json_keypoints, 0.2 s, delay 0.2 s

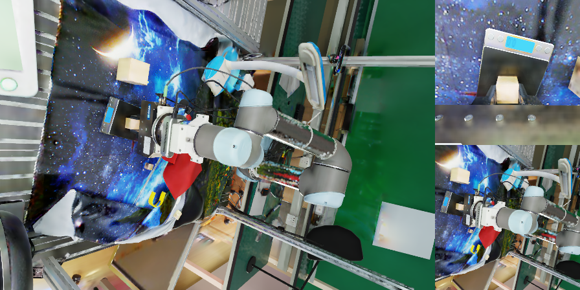R 650 -4 38, 0 0 -100, 5 -100 0, 29. Camera 1069 -52 650, -81 10 -58, -59 -17 79
{"arm": {"points": [650.6, -4.5, 157.7, 648.8, 20.2, 37.8, 651.4, -29.0, 37.7]}}

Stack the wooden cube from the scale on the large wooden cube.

{"arm": {"points": [651.3, -4.2, 178.3, 650.3, 5.8, 58.3, 651.3, -14.1, 58.2]}}
